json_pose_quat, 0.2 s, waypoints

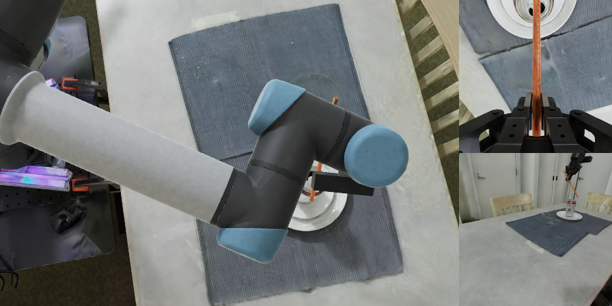R 657 -170 286, 6 36 -93, -96 27 4, 8. Camera 439 -363 1132, 4 21 -98, 98 -18 0
{"arm": {"position": [0.657, -0.170, 0.286], "rotation": [0.138, -0.590, 0.785, 0.129], "gripper": 0.008}}

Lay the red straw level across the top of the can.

{"arm": {"position": [0.654, -0.178, 0.220], "rotation": [-0.030, -0.605, 0.796, -0.014], "gripper": 0.000}}
